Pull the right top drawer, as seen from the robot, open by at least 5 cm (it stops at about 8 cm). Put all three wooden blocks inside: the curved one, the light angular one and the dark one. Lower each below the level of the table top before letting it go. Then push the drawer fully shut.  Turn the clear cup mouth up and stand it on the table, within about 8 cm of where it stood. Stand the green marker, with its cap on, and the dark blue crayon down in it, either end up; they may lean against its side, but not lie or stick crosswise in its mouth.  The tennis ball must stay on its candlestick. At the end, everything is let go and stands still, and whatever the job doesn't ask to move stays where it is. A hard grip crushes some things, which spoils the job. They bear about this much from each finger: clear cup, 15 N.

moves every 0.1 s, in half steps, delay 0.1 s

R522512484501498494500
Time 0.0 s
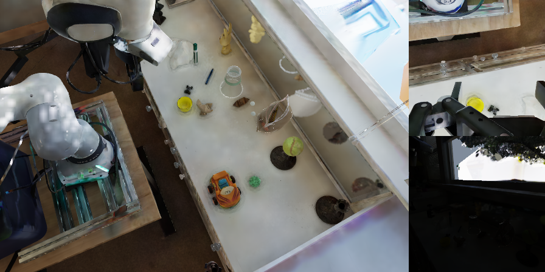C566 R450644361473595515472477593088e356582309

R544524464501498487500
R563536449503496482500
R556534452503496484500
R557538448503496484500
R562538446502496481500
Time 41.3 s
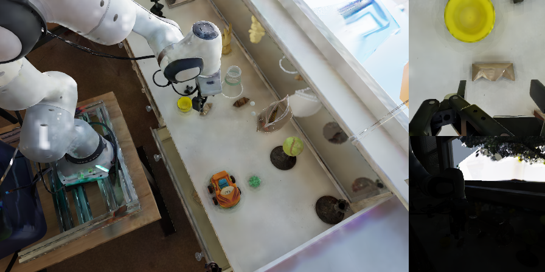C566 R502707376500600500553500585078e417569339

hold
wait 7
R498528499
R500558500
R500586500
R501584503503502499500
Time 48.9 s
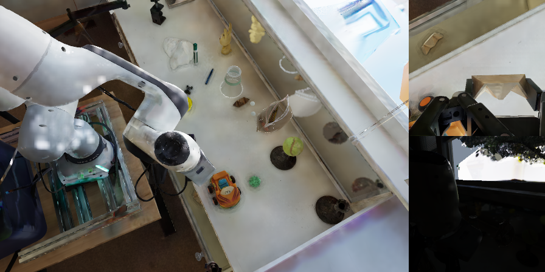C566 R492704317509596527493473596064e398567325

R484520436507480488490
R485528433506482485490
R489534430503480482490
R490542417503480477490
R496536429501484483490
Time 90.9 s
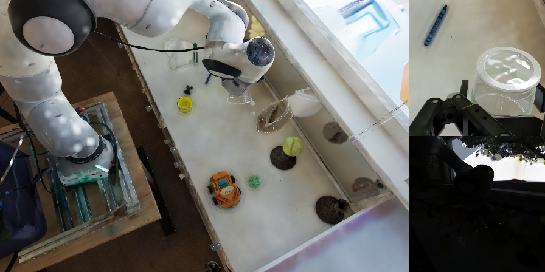C566 R533699392498593537600498509073e434576349

R476496479492504503500
R476496479496504505500
R476494479
R477494482
R478494486
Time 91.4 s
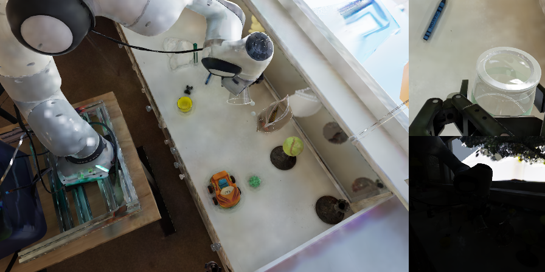C566 R531699390498594535600499508073e432576348

R481494494
R488494497
R494496499
hold
hold
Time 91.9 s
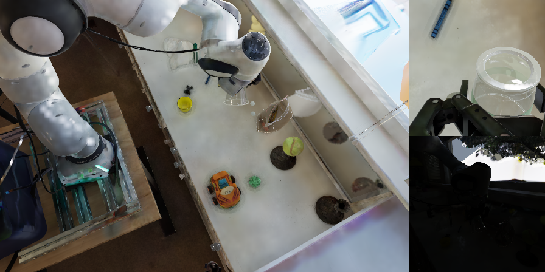C566 R529698389498594535600500507073e431575347

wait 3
R504502502
R504502502
R506502502
R506502502
R507506490486498498500
R508512477473500497500
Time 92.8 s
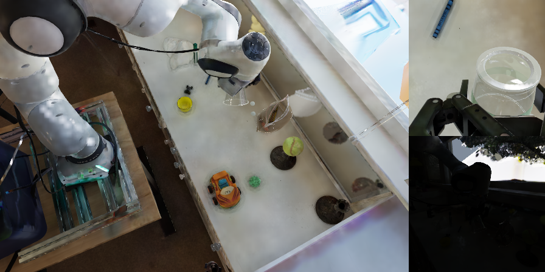C566 R529698388497595531600501508073e431574348

R509514469462500497500
R512516468459502495500
R516518468457502494500
R517520466456502492500
R520522465455502494500
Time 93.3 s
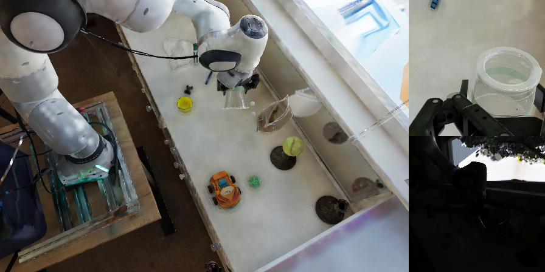C566 R528700381498600507600501508073e430575350

R517522466455502494500
R517524466454502495500
R517528466454500495500
R516532468454500495500
R516538468454500495500
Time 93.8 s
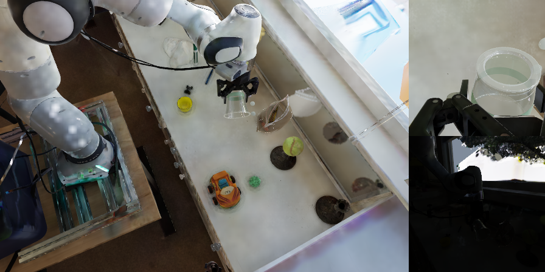C566 R529705372501597475600500507073e432578358

R516540468454500495500
R518542469453500497500
R518542469453500497500
R520542469456498496500
R519544482468498497500
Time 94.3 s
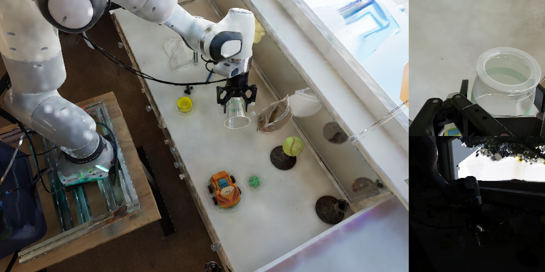C566 R530712365503586449600500506073e435585368

R517544492479498498500
R513532499489498500500
R512518503
R510508507498498499515
R508504508500498500515
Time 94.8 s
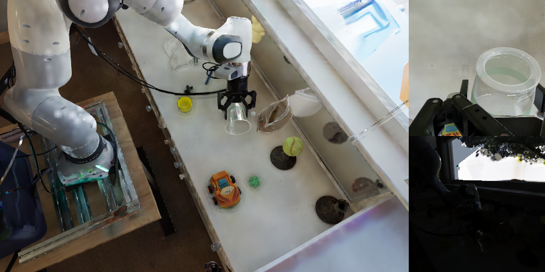C566 R531716364503582443600500505075e437589374

R505502509500498500513
R503504508
R502506505
R500506504
R499504502
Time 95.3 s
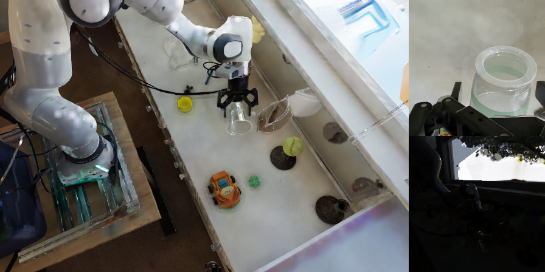C566 R532716364504582443600499506088e437590374

hold
hold
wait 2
R497462518504500502500
R496424535507500503500
R495412526523500503482
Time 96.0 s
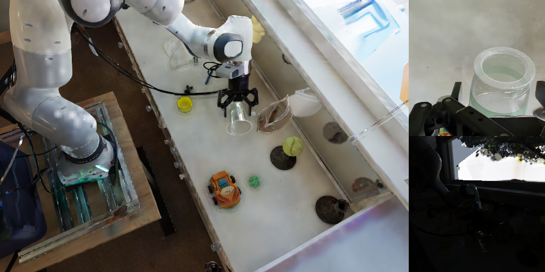C566 R532714366504582442600499506088e436589373

R492414509540498504482
R488428482552500505469
R483440464560500506478
R482452462565498506470
R481456463566498503479
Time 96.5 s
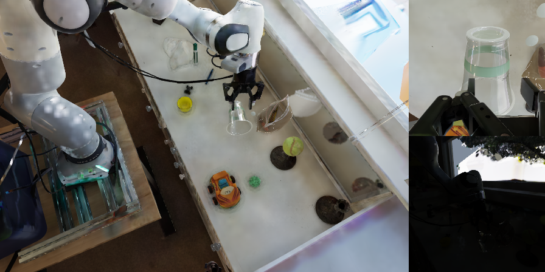C566 R534700365501593464600501505052e433580361

R480456470565498502470
R481456474565498500480
R481462472564498499477
R485466469564498499486
R486480461562498498490
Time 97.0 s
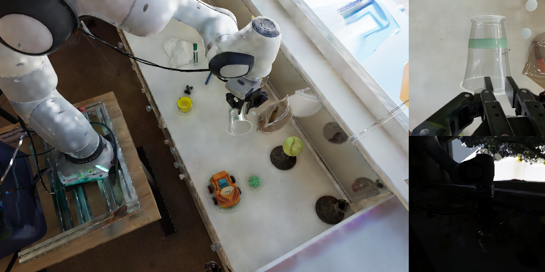C566 R534693358497600502600503506016e430574345

R489490454560500498500
R488498447559500499500
R487502444558500501500
R491508450556500500500
R496518455556502502500
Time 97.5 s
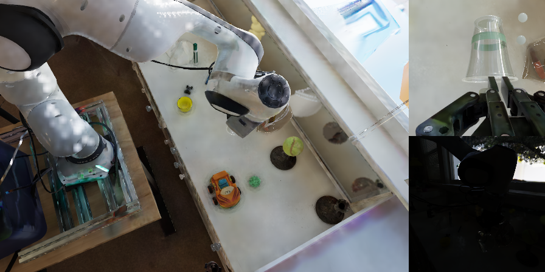C566 R532691349496590544600501507012e432574338

R502530470549502502500
R509536480543502501500
R512540488536502502500
R512538492529500504500
R511534494525500502500
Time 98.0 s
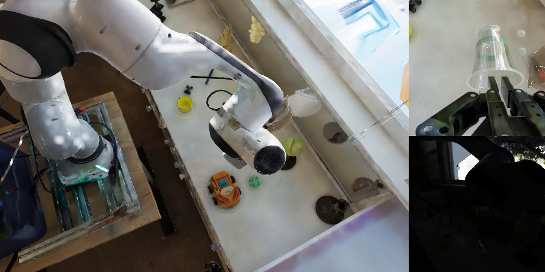C566 R531695348495575566600500507012e439577337

R509532493521502502500
R508530491521502502500
R508526491521504502500
R507520488514504502500
R508516486508504501500
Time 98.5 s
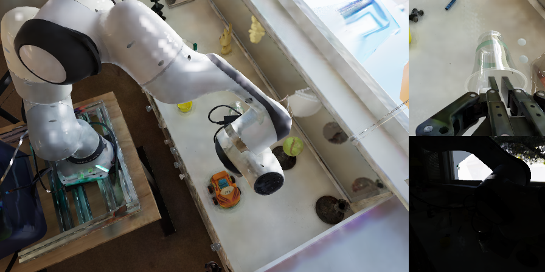C566 R532699348494565576600500508012e447582337

R507512488
R507508490
R504506491
R503506488
R503508488
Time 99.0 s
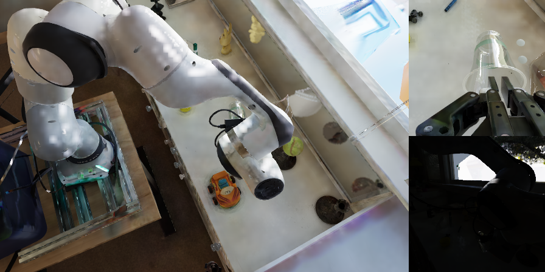C566 R533699348495564577600499508012e449583336

R501506492
R502504496
hold
hold
hold
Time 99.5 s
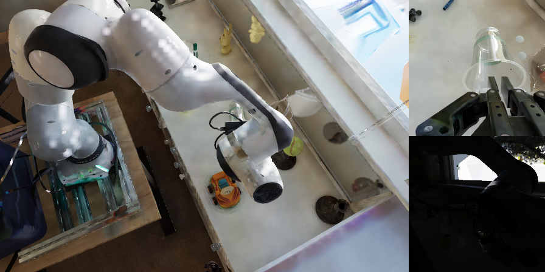C566 R533700347495564577600500507012e450584336

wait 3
R499516517
R498532536
R497546551497500501500
R496558559
R492544558491498501500
R490524552487498499500
R489486545479500498500
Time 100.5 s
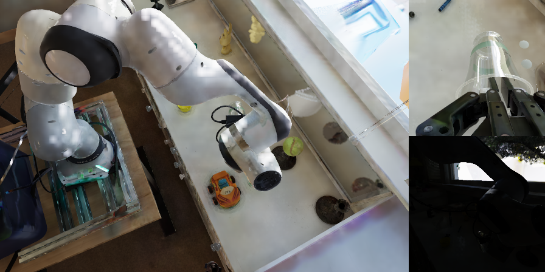C566 R533707357493564576600501508012e450585339

R489454541476502496500
R482438547463502495500
R475432552454502495500
R468442558448502495514
R464456563446502494514
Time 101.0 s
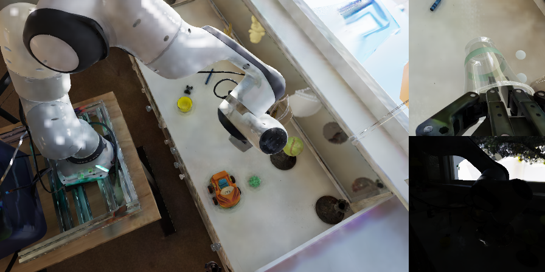C566 R536700367494580559600501509015e442580344

R463474560446502494524
R465488555446502494515
R469500547446502494514
R474508541444502493508
R478512536444502493500
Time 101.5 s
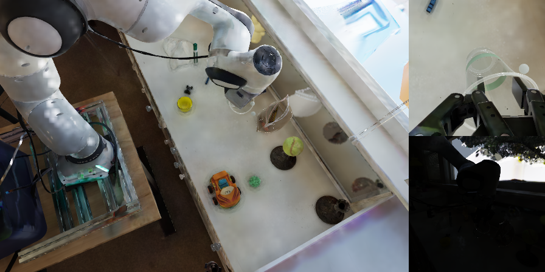C566 R532698381497597523600501508040e432575349

R483514534444502493500
R490512518461500494500
R502508505476500494500
R508476491489500495500
R510444482493500495500
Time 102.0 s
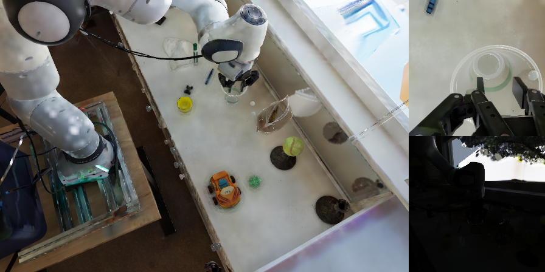C566 R530699386498600505600501507040e429575353

R506418485
R494402493
R484420497
R481448498
R480474496
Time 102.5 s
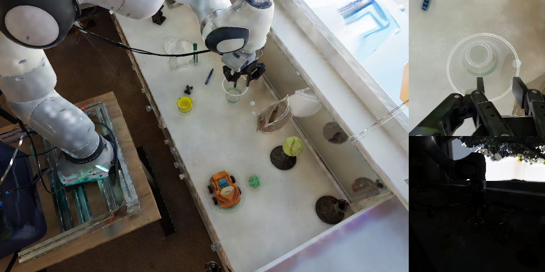C566 R533687385501600505600498507040e427574350

R481490494
R481496494
R483496495
R485494495
R488494497
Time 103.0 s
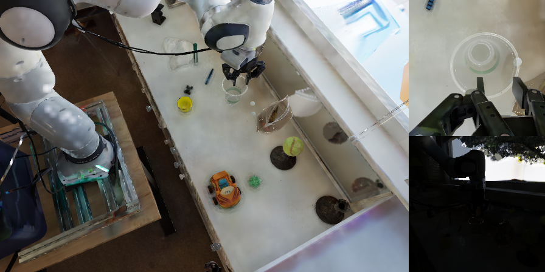C566 R532686384500600503600499507040e426573349

R490496498
R493498497
R494500498
hold
hold
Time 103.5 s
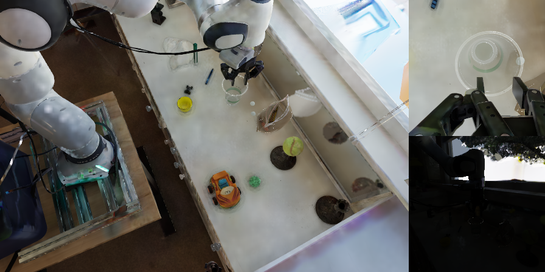C566 R530686384500600503600500508040e425573348

hold
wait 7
R484498526500502500500
R466496548498504499500
R453494564497506501500
R440492574497506501507
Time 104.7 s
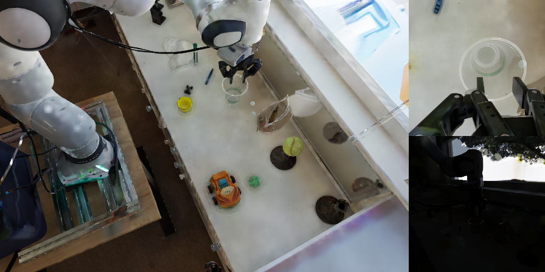C566 R527685389500600502600500506040e424572348

R435490574497508501507
R437488566497508501505
R437490566499508502500
R435490565499508502500
R436492562499508502500
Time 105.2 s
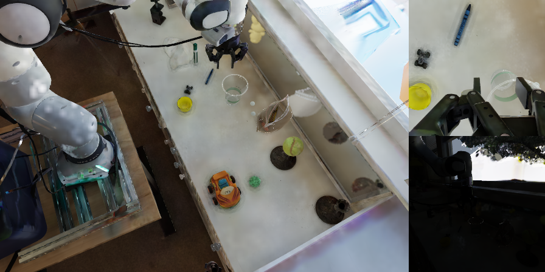C566 R517684404501600501600499502047e421571348

R435496564499508502500
R435498565499508502500
R438500563499508502500
R438502563499508502500
R440504563499508502500
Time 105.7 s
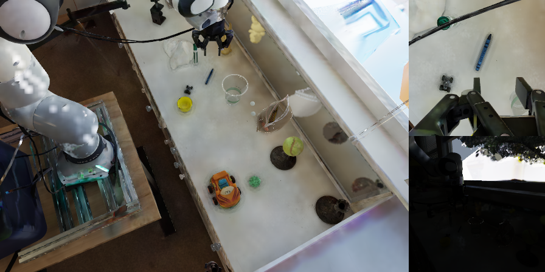C566 R505684418501600500600499498047e418571349

R444506559499508502500
R458506541499506502500
R468506534497506501500
R475508528497506501500
R477508527
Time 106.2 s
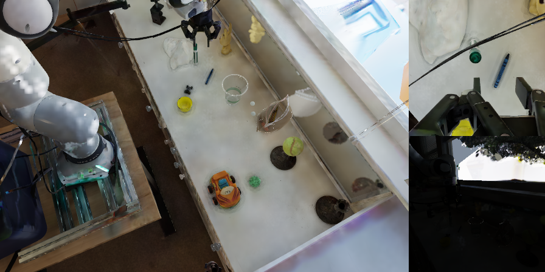C566 R497684427500600501600500495047e417571351

R480508526
R483510523
R489510521497504501500
R492510518
R492510518
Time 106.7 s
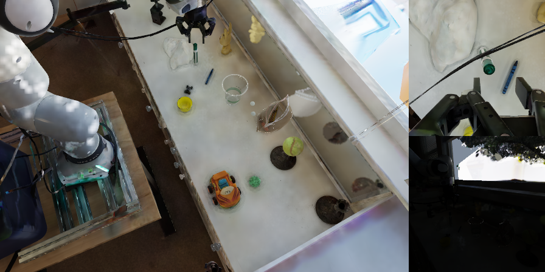C566 R493684431500600501600500494047e416571352

R494510519
R496510520
R500510515
R503508512
R507508509
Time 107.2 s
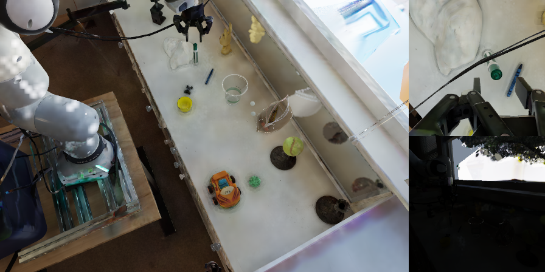C566 R490685433500600500600500493047e416571352

R508508508
R508508508
R508508508
R508506508
R508504508
R504502506
hold
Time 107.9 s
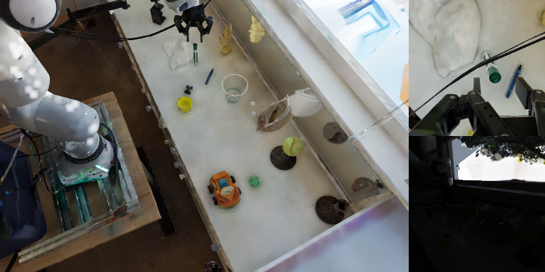C566 R492686434501600499600499493047e416572354

hold
hold
R496498498
R497498497
R497498497
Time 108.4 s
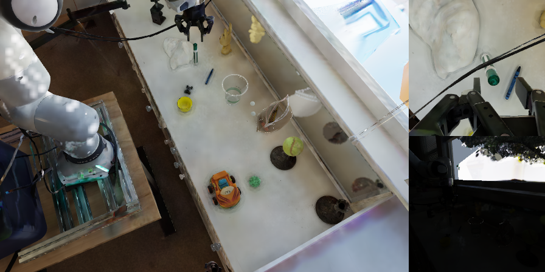C566 R492686434500600499600500492047e416572355

R497498497
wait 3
R500524496
R499548493
R499574491
R502594494
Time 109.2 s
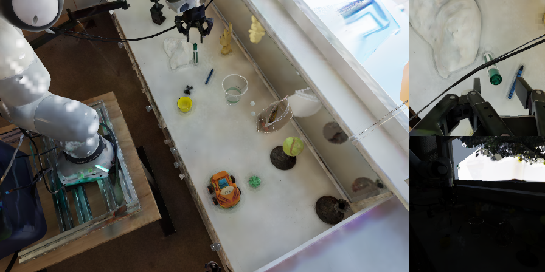C566 R491689433499600499600501491047e417572356

R505584498
R506568501
R506542501
R506522502504498495500
R506512501506498496500
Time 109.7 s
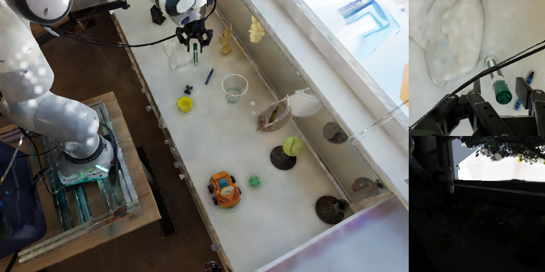C566 R491700433498600498600501491047e418575361

R504508500506498496500
R503508499504498495460
R503508499503496497460
R501508498503498497460
R499504497503498499465
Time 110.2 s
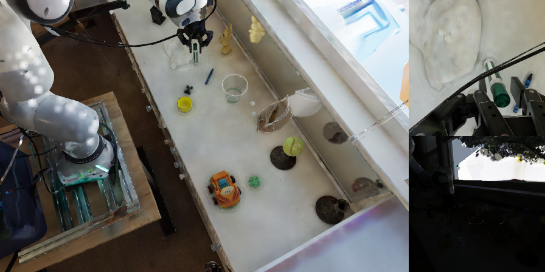C566 R492700433500600499600500491027e419575361

R498502499503498499473
R498498499500500500482
R498498499500500500482
R498498499500500500482
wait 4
R502450496
R502402494
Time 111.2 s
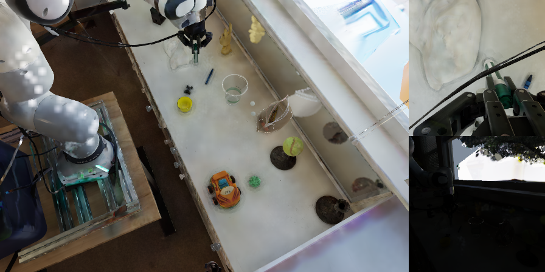C566 R492700433500600500600500492018e418574359

R512360481
R523334466
R532328455
R537332449496504500490
R530384461494506499490
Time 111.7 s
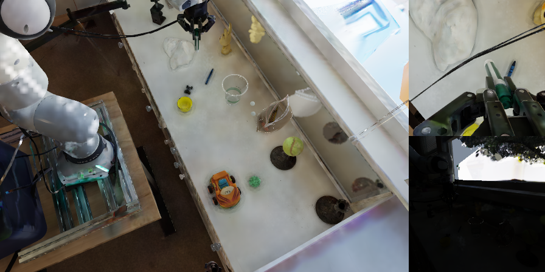C566 R495671429499600504600501493018e415570347

R522434475492504499490
R514478487490504498490
R512498492490502498490
R511502494490504498490
R511502496490504498490
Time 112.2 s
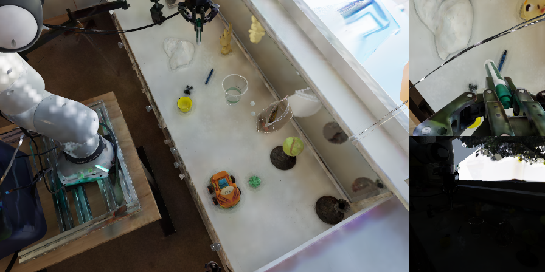C566 R496665426500600503600501493018e414568343

R512500498492504499490
R510498502494504499490
R508498506
R505498504
hold
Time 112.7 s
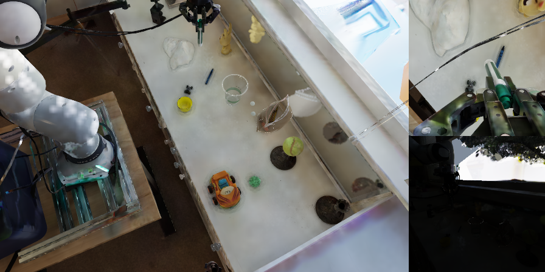C566 R497666426500600500600500491018e414569344

hold
hold
hold
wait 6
R515498476504492502490
R534500452507486503490
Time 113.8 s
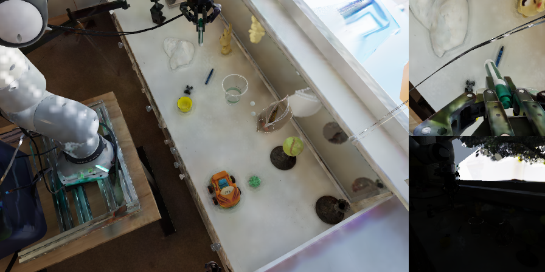C566 R498666426500600499600500491018e415569344

R551500433512480503490
R540500443512484503490
R538500442515482505490
R537502444517480505490
R544504438519478506490
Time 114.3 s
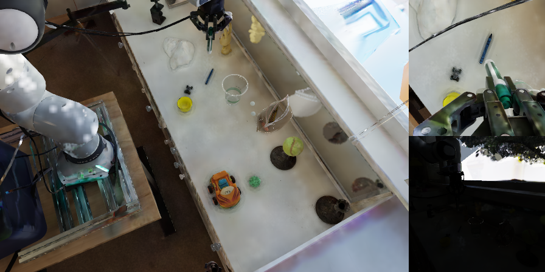C566 R508665413498600503600502502018e416569342

R535506454515482505490
R538506451516482503490
R539506449516480503490
R550506441518478503490
R540506454516482503490
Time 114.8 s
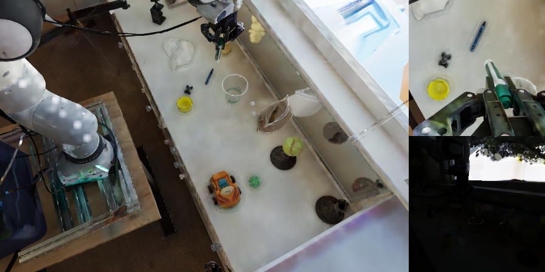C566 R515665403495600509599504511018e417569339

R546506450514482502490
R550506450514480502490
R558506442514478504490
R550506454512484503490
R552520455510484502490
